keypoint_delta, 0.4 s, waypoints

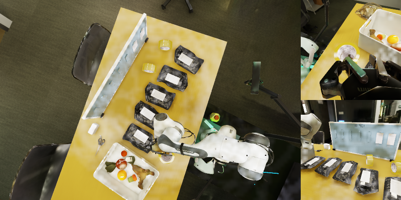R 65 1243 -271, 2 70 -71, -100 0 -2, 62. Camera 1432, 0 100 7, 100 0 0

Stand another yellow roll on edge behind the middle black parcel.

R504548462496500499505500499
